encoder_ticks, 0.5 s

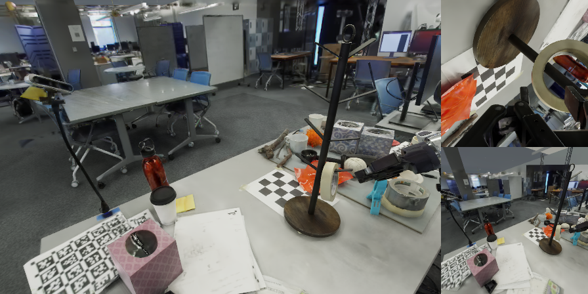R joints -37 25 9 -127 94 132 -94, 589 -148 161, 69 51 -52, -1 73 69, 45. Camera 440 469 542, 70 -55 -46, -64 -77 -6
1624,2338,2151,606,3116,3547,981,45

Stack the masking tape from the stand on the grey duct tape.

1618,2350,2155,591,3142,3529,937,45
